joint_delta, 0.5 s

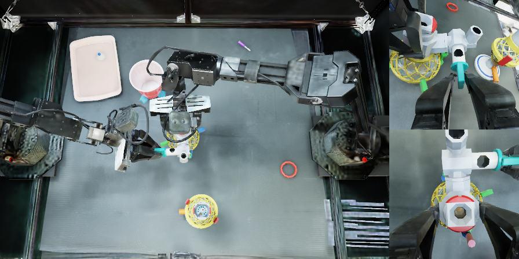R joints -15 32 -19 28 86 -111, 21 12 108, -50 -3 -87, -6 100 0, 46. L joints -3 -8 59 13 -26 -34, -42 76 120, -15 -88 -44, -92 -5 40, 7. Camera -207 -15 934, 27 -1 -96, 0 -100 1

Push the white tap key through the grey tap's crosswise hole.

R500500500500501500454 L504533464508503493493
